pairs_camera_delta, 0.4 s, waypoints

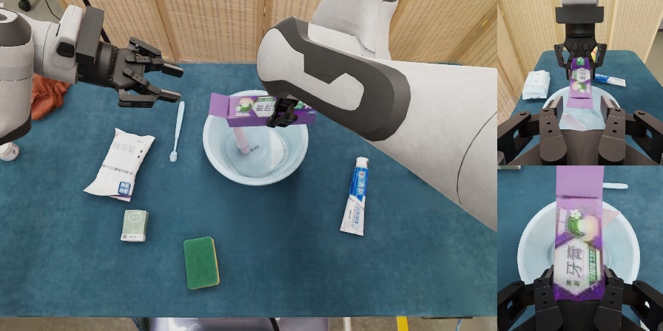R 50 -119 716, -34 35 87, 1 -93 37, 50. L -142 -154 627, 90 16 40, -1 93 -37, 46. Camera 826, 0 -37 -93

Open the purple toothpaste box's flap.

R: position x=-11 y=+2 z=-3 rotation rx=+0.3 ry=-4.8 rz=+1.4 grip=-30 | L: position x=+0 y=+0 z=+0 rotation rx=+0.0 ry=+0.1 rz=+0.1 grip=+1
